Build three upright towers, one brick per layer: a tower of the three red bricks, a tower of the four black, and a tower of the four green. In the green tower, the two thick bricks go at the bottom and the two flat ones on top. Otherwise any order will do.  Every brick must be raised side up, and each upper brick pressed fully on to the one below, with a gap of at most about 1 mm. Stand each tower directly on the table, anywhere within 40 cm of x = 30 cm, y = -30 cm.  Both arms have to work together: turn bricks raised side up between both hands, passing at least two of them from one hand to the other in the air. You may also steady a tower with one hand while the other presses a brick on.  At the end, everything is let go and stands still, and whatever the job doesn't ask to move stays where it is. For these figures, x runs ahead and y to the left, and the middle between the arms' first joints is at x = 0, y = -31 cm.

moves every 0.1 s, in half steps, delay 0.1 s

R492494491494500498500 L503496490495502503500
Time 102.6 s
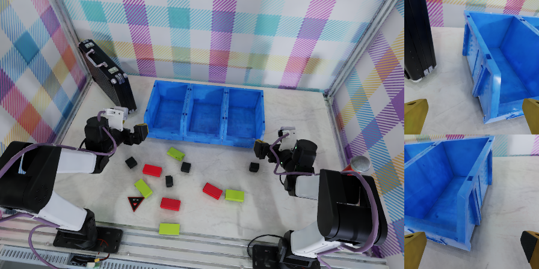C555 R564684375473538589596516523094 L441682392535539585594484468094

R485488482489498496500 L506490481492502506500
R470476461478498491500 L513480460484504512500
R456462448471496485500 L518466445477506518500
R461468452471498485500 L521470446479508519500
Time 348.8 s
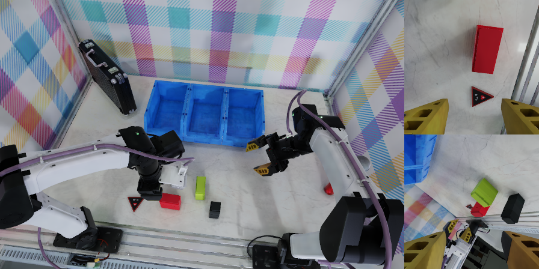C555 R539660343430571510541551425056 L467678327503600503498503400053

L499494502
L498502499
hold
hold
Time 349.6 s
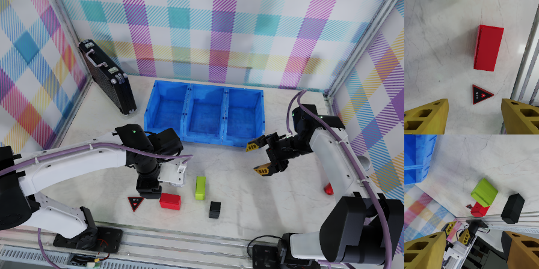C555 R539660343430571510541551425056 L467677327504600504498504400053

hold
hold
hold
hold
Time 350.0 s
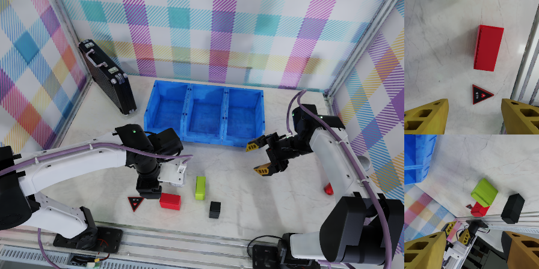C555 R539660343430571510541551425056 L467677327504600504498504400053

hold
hold
hold
hold
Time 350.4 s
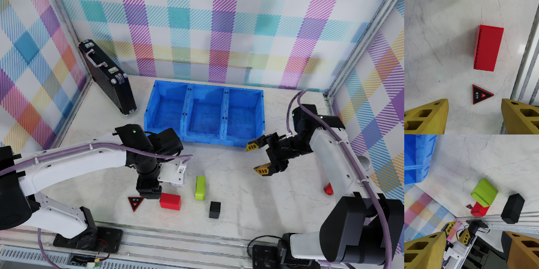C555 R539660343430571510541551425056 L467677327504600504498504400053

done
